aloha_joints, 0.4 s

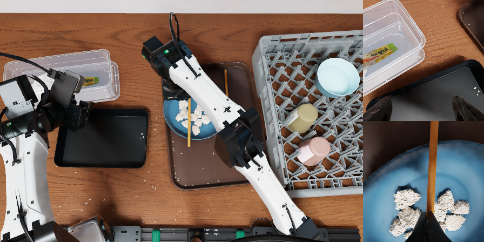R joints 40 156 154 -92 13 38, 410 24 74, 9 -22 -97, 1 -97 22, 0. L joints 22 77 57 -39 31 37, 334 298 195, 61 -28 -74, -40 -92 2, 53. Camera 26 39 914, 34 0 -94, 0 -100 0
[0.391, 1.344, 0.994, -0.680, 0.534, 0.638, 0.58, 0.691, 2.721, 2.695, -1.610, 0.234, 0.659, 0.00]

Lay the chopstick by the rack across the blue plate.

[0.401, 1.325, 0.994, -0.681, 0.552, 0.650, 0.57, 0.682, 2.675, 2.627, -1.572, 0.224, 0.658, 0.00]
